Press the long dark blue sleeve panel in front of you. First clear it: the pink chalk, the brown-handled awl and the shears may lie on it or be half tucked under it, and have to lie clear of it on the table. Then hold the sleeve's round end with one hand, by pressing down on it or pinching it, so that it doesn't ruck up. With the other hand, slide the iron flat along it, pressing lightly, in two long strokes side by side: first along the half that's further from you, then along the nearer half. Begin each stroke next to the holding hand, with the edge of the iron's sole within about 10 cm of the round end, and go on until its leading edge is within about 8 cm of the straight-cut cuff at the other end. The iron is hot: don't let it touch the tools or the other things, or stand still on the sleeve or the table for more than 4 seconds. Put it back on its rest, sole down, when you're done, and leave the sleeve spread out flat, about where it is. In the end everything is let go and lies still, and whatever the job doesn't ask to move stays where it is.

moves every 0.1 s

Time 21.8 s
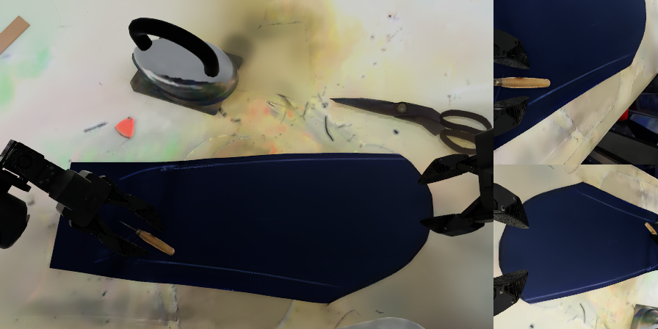C569 R541701301436577504507500600058e610659219 L431711290561571464449500414038e378645233

L500501501500500500463
L500500501500500500463
L500500501500500500471
L500500500500500500489e498495501
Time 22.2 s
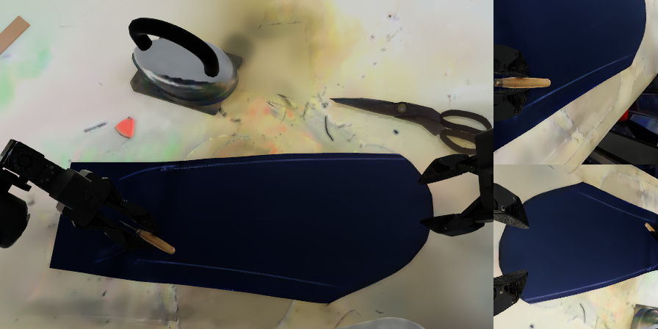C569 R541701301436577504507500600058e610659219 L432711290561571464449500414013e378645233

L499500500500500500488e498495501
L498500500500500500488
L500490500
L501481500
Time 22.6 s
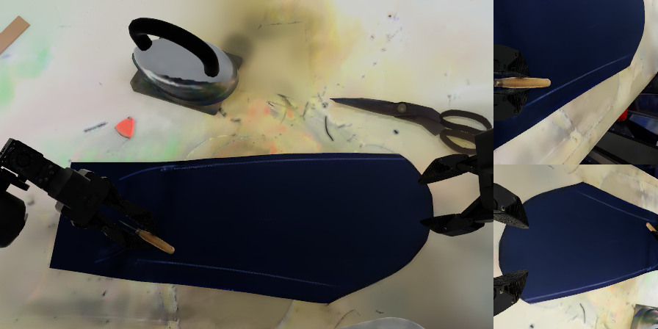C569 R541701301436577504507500600058e610659219 L431709290561570464449500414013e377644233

L499477500
L499479500
L500487500e493486501
L500495500e496490502
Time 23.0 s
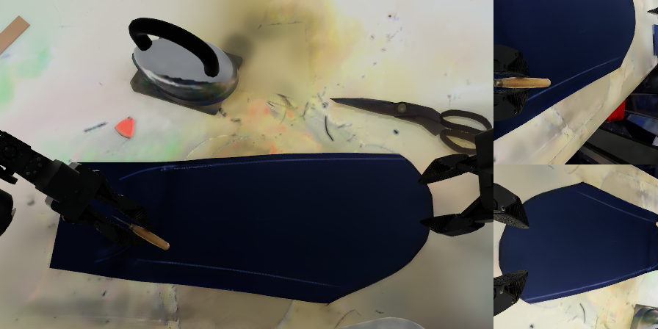C569 R541701301436577504507500600058e610659219 L431703290561571464449500414013e375639232

hold
hold
hold
hold
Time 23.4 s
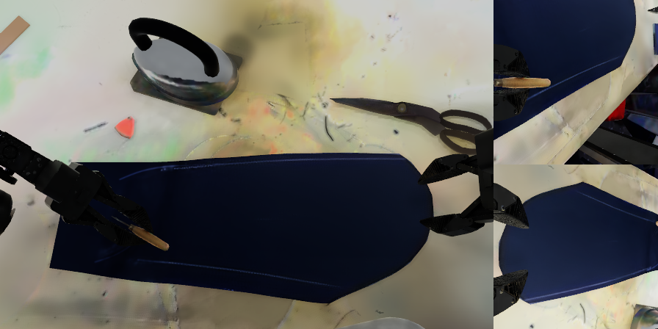C569 R541701301436577504507500600058e610659219 L431703290561571464449500414013e375638233

hold
hold
hold
L495500509500495500490
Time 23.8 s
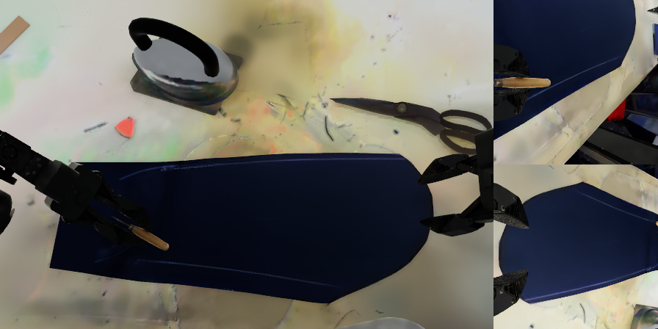C569 R541701301436577504507500600058e610659219 L431703291561570464450500413013e375638233

L490500517500490500490
L482500530500483500490
L477500538500479500490
L473501543500476501490
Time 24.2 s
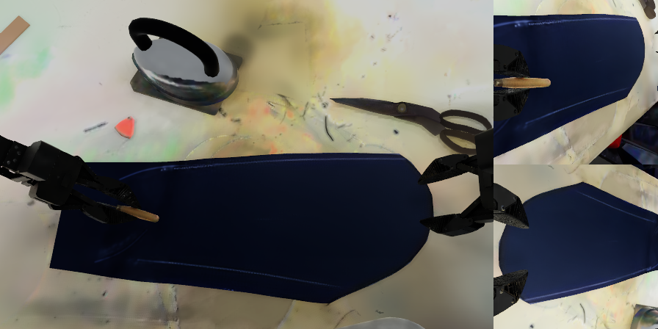C569 R541701301436577504507500600058e610659219 L424703303568570481473500404013e374637233

L472500545500475500490
L472499545500476500490
L473500545500476500490
L475499546501475500490
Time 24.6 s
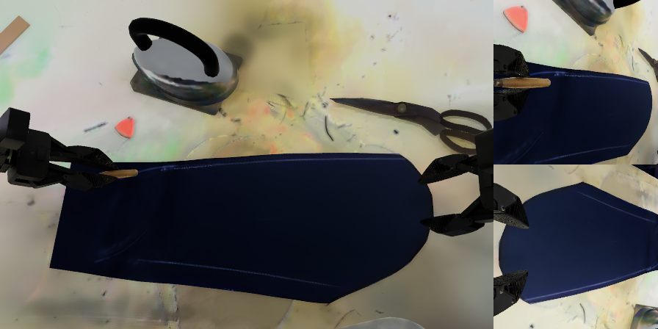C569 R541701301436577504507500600058e610659219 L413703321570571506508500400013e375637234

L474499545500475500490
L474499544500476500490
L475499545501476499490
L475498545501476499490
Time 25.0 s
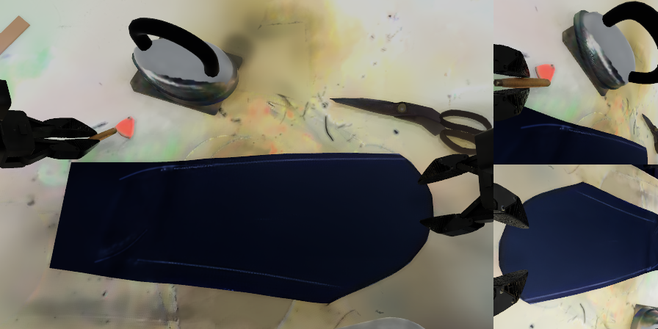C569 R541701301436577504507500600058e610659219 L401703340564571530542500409013e376638237

L474499545500476499490
L481507535500481499490
L487517526500486500490
L494523512500493500490
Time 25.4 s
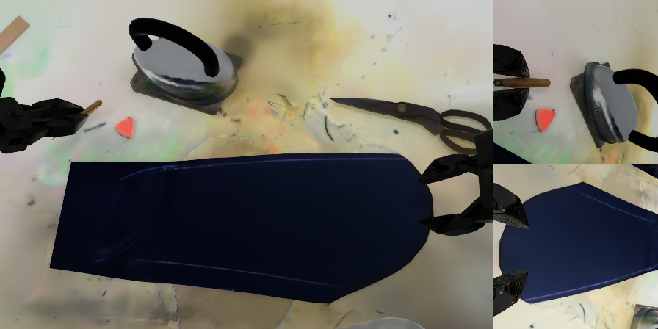C569 R541701301436577504507500600058e610659219 L394707353555570545563500422013e380641242

L500522503
L500514499
L500507498
L500502499
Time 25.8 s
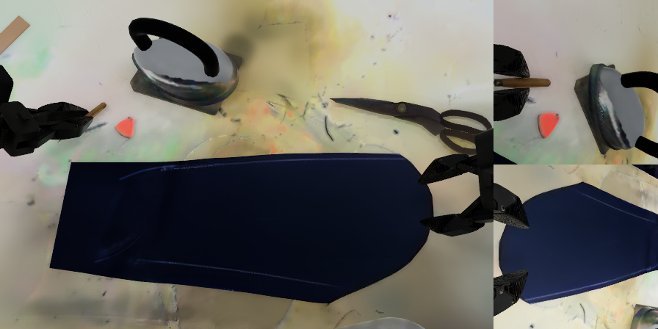C569 R541701301436577504507500600058e610659218 L394711353555570546564500423013e382644243

hold
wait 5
R500507500500500500492 L500500500500501500540
R499515499500500500492 L500499500500501500540
R499513499500500500493 L498485500500500500540
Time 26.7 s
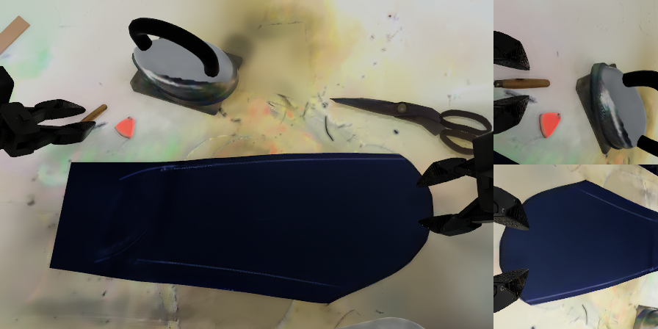C569 R541704301436577504506500600053e610659218 L394711353555570545563500423041e381643242

R499506499 L497471498500500500528
L503459501506505503514
L512457502511509506507
L522465505516513508500
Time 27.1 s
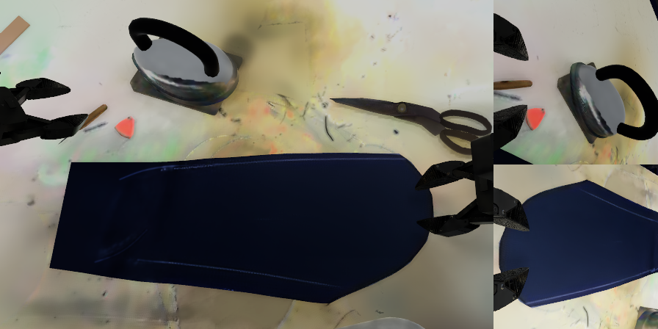C569 R541705301436577504506500600051e610659218 L397696354555568549557512419061e377638238

L527475507519515510500
L529482507519516510500
L529481507519516510500
L527480508519516510500
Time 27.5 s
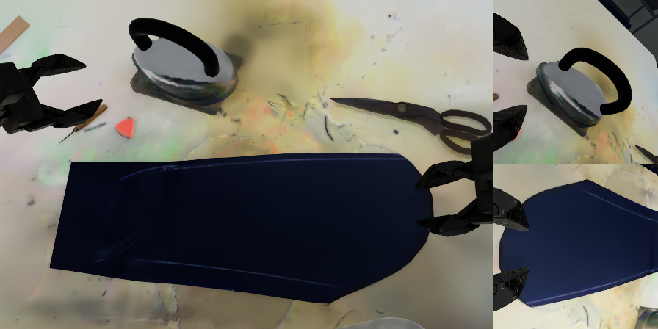C569 R541705301436577504506500600051e610660218 L408687358556562555534543416061e376638236

L529481507519516511500
L529480508519516510500
L530479509519516510500e508509509
L528479510519515510500
